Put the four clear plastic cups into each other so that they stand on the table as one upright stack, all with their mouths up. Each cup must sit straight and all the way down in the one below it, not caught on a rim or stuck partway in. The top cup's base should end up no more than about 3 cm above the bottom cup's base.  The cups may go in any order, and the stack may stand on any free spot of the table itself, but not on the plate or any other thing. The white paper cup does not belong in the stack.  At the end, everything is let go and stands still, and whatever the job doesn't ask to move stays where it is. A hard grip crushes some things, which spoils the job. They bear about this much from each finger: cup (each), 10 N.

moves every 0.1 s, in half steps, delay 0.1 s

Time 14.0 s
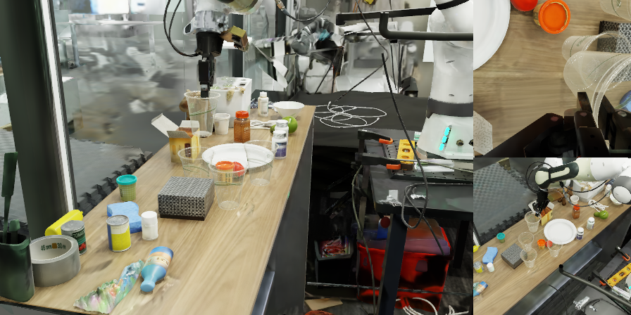C521 R478581568493592462491462408006e590471575

R486506445503494492500
R493506460503494492500
R497506467503496492500
R500504474503498492500
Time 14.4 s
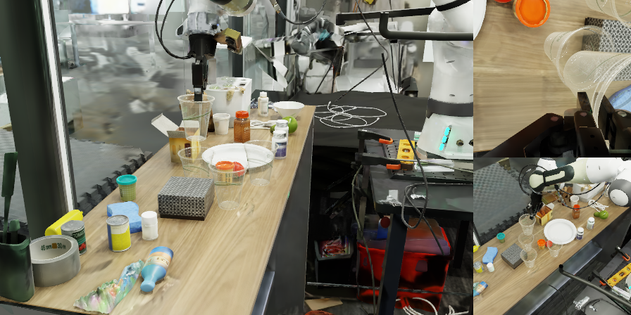C521 R474582560495592462494462408006e588473573

R501504477503500492500
R503502478503500492500
R503502478503500492500
R503502478504500493500
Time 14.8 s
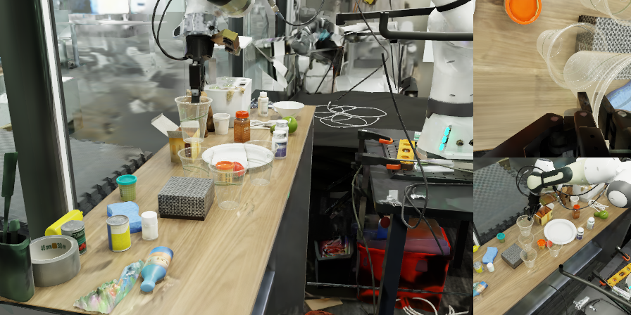C521 R473582557495592462495461408006e587474572

R503504478504500493500
R503504481504500493500
R506504487504500493500
R507504493504500493500
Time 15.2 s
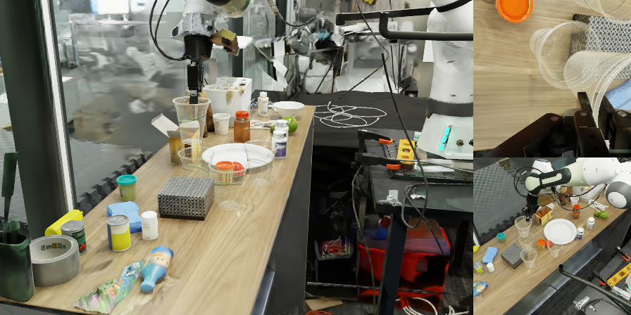C521 R472582554495592462495461408006e586475571

R508504498504500493500
R508504498504500493500
R508504498503500492500
R508504498503500492500
R508504498502500494500
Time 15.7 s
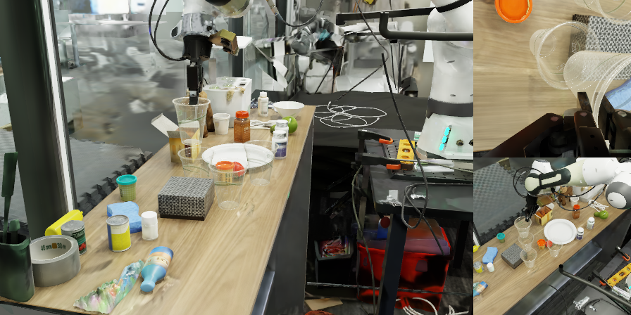C521 R472582554496593462494462408006e586475570

R506502499
hold
hold
hold
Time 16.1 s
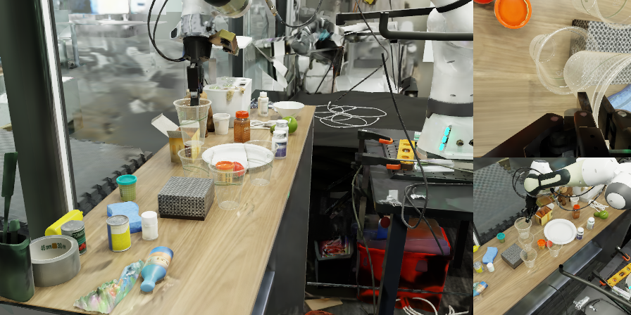C521 R473582553498593463494463407006e586475570

hold
hold
hold
hold
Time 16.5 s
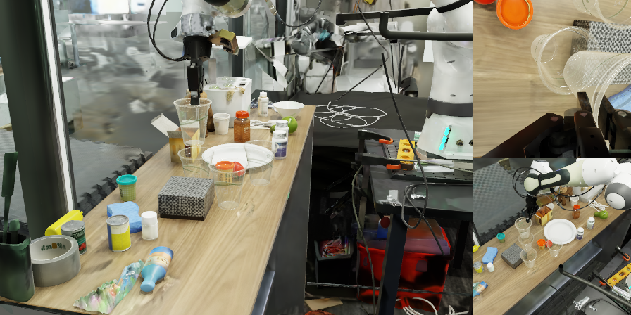C521 R473582553498593463493463407006e585476570

hold
R504514498
R507528497
R508546498
R508562498
R506576499
R502586497
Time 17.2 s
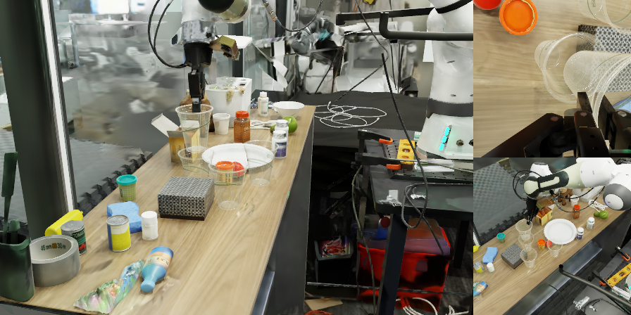C521 R474589554500593464492464407006e583478570

R502584494
R498578492497500505500
R498564492496500507500
R495552492496500507500
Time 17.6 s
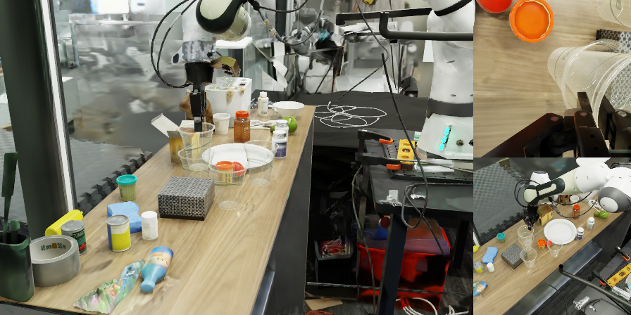C521 R475600554501594465492465407006e580482569

R494536491495500508500
R493526493495500508500
R493514493495500508521
R494506494494500506521
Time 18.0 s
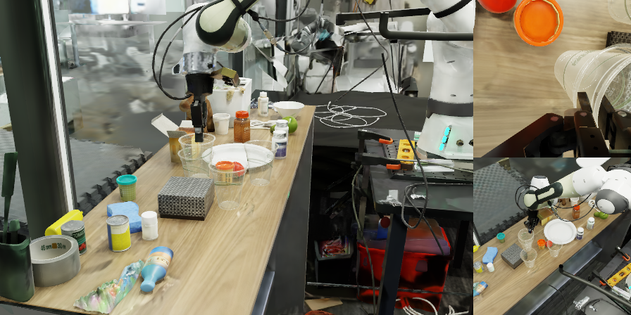C521 R475606554501594466493466406008e578484569

R494502494494502506519
R494500494494502506510
R494500494494502506500
R494500494494502506500
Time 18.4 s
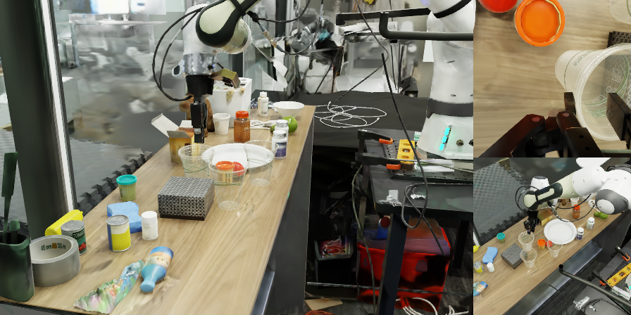C521 R475607554500594465493466406028e578485569

R496500495494500506500
hold
hold
R504502501
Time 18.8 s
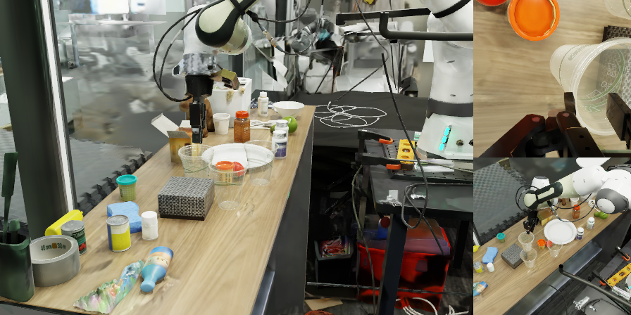C521 R474607553498593463493463407028e578485569

R504500498
R505474503
R506448509
R532424528
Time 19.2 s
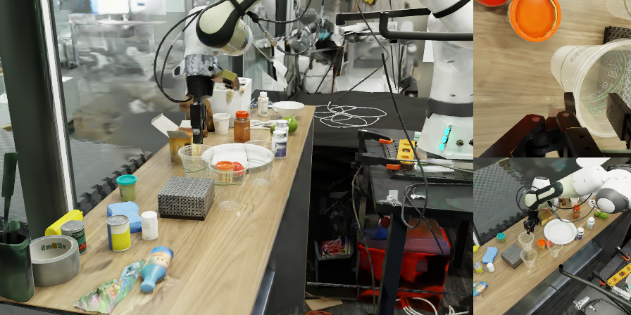C521 R474606553498593463494463407028e579483570

R563408546
R594424554
R615446558499498494500
R625466553499498494500
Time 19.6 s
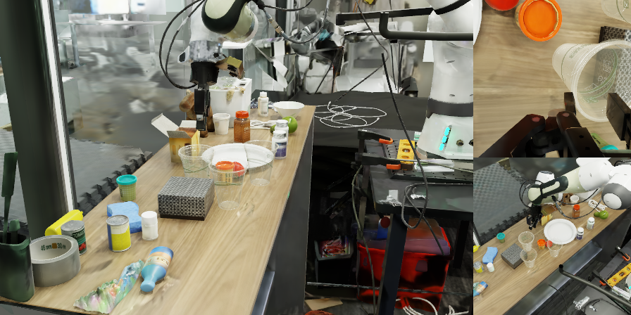C521 R478598558495593462494462408028e584478572

R602480538
R597486535
R593486537498500499500
R598488540
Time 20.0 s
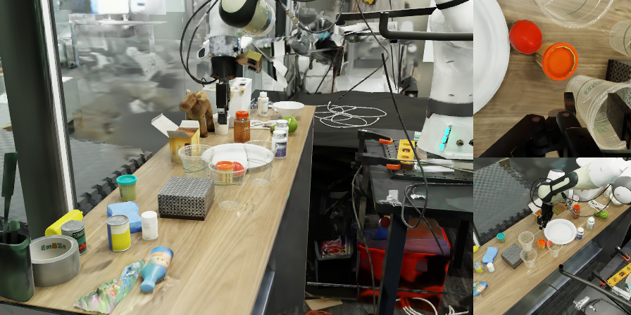C521 R493597565498592461494461408028e592469575

R581486536
R581490534497502501500
R577494529
R575498525
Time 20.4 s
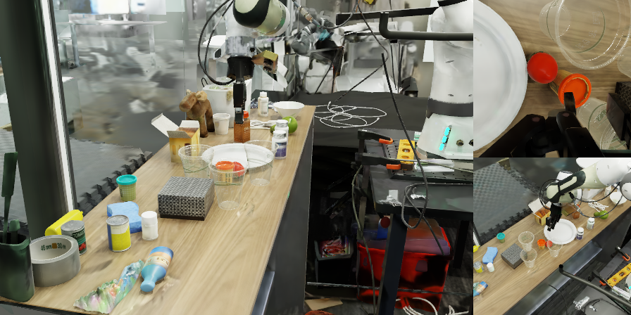C521 R504598570498592460494460408028e597465576

R568500523
R551494517
R538496511
R528498504
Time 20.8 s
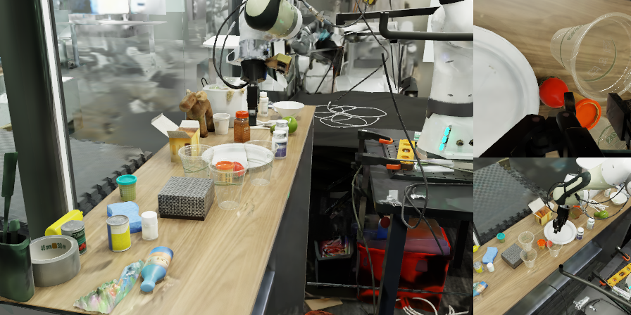C521 R511600572499592460494460409028e600463577

R524502504
R519502503
R518502502
R516502501
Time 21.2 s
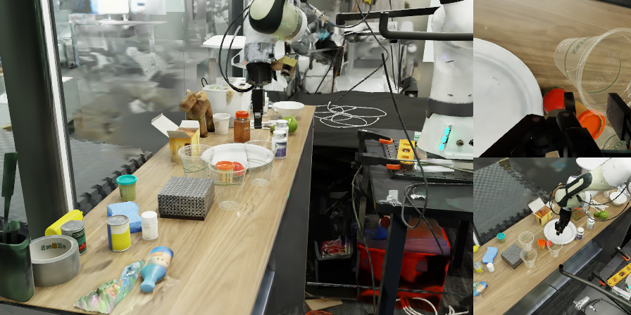C521 R514602573499592460493460409028e601463577

R514502500
R512500500
R507494500
R503490499
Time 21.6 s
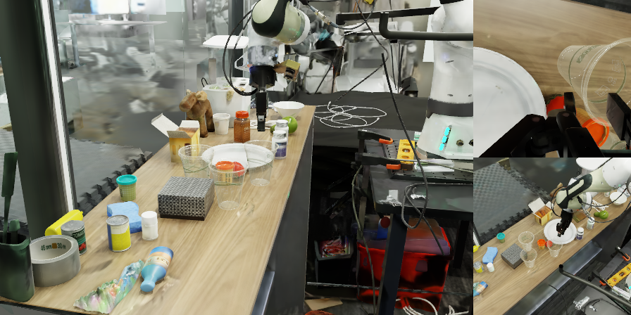C521 R517604573499592460493460409028e601463577

R500488500
R498488499
R498488499
R498488499
R501490498
